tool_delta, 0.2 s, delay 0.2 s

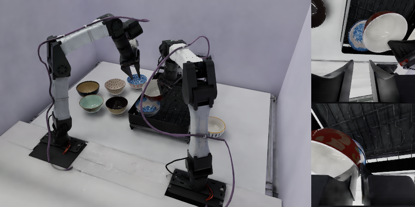R 38 638 923, -3 96 28, 75 20 -63, 6. L -89 558 953, 30 93 20, 95 -30 -4, 30. Camera 820, 0 60 80, 100 0 0

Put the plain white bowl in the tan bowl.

R506478486511503496494 L504499502503502503501
